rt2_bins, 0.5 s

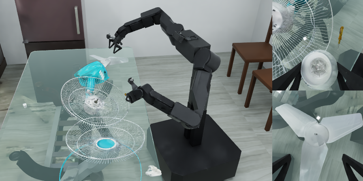R 357 -633 118, 55 5 -84, 10 -100 0, 99. L 438 81 133, 29 -65 -70, -91 -41 0, 61. Camera 907 1487 1201, -28 -78 -56, -94 34 0

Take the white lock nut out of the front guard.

0 128 128 128 128 128 128 1 109 89 125 130 131 125 203
